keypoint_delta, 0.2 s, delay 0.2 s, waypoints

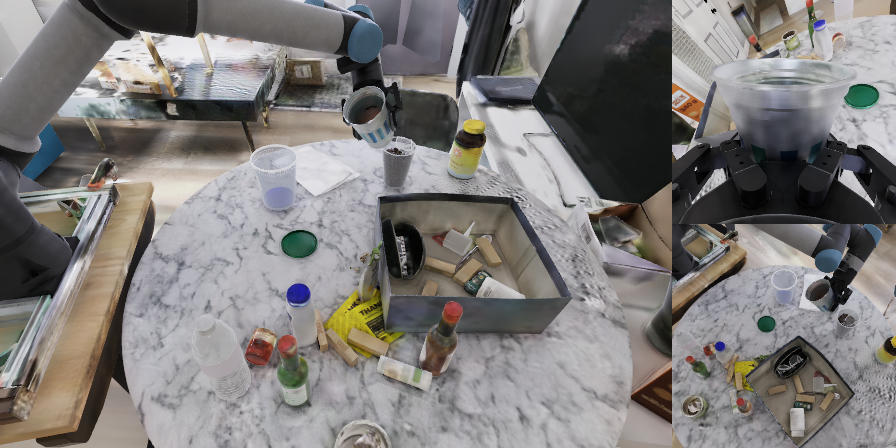R 91 411 745, 13 61 -78, -91 38 14, 75. Camera 623, 0 69 72, 100 0 0

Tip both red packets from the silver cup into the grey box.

R579416421460533503492538557
